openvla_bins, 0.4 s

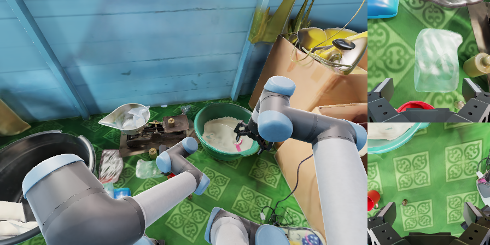R 264 95 680, -4 69 72, 76 49 -43, 85. L -123 237 937, -53 48 70, -10 -85 51, 85. Camera 1008, 1 -66 -75

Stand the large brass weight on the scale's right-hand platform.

128 128 128 128 128 128 255 115 118 162 143 119 58 255
